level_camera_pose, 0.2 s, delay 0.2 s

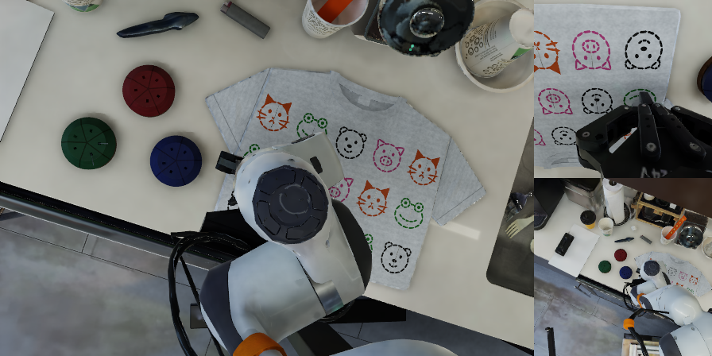R 105 808 19, 4 99 11, -94 0 34, 2. Camera 1010, 15 99 1, 99 -15 0
R526702255504599511406500534002

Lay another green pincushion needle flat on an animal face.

R527703255504599513405500532000
